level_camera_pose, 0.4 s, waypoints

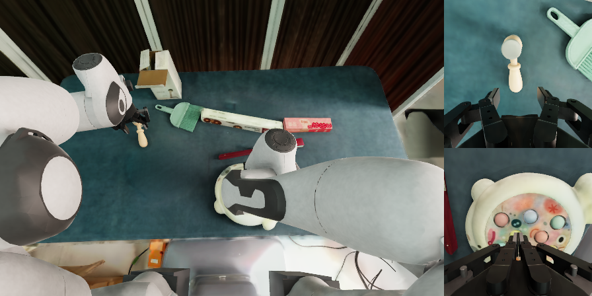R 71 803 224, -14 99 -4, 27 0 -96, 1. L -327 766 432, 1 100 0, 96 -1 27, 57. Camera 875, -2 91 41, 100 2 0
R518701306486599496527500404001 L418691358501600500596499527057

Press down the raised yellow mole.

R518701306486599496527500404000 L416692360500600499595500531057
